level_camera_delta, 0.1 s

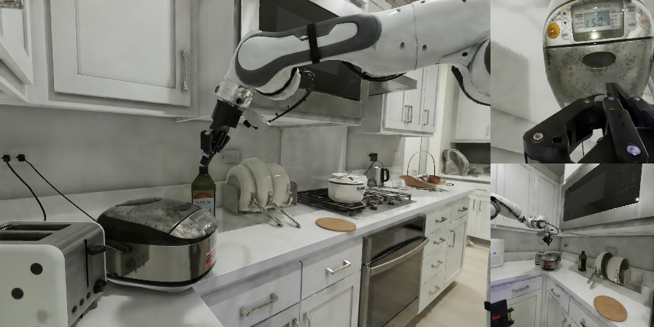R -106 51 653, -40 91 14, -33 0 -94, 0. Camera 385, 0 8 100, 100 -2 0

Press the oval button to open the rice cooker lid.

R493512501500498500500
